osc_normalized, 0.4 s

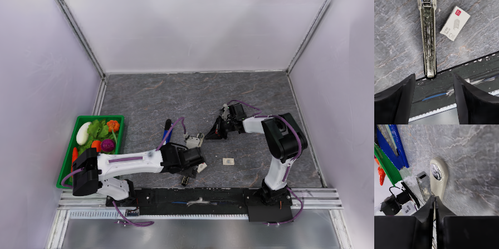R 291 -56 38, 14 79 -60, -14 -59 -80, 0. L 103 42 102, 37 -21 -91, -34 -94 7, 51. Camera -162 16 963, 49 3 -87, 0 -100 -3

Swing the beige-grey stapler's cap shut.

[-0.001, 0.000, 0.004, -0.001, -0.005, 0.002, 1.00, -0.039, -0.004, -0.082, 0.041, -0.002, -0.001, -0.28]
